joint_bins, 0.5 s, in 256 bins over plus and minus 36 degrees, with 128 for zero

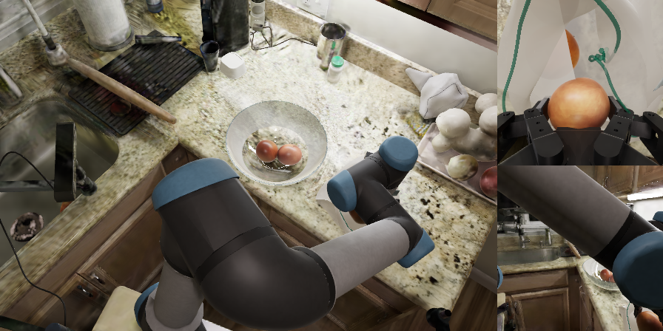R joints -217 -71 107 -125 -90 -38, 522 -227 68, -1 1 -100, 2 -100 -1, 65. Camera 20 -93 1010, 48 18 -86, 36 -93 0

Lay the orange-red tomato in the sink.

128 120 120 143 128 128 195
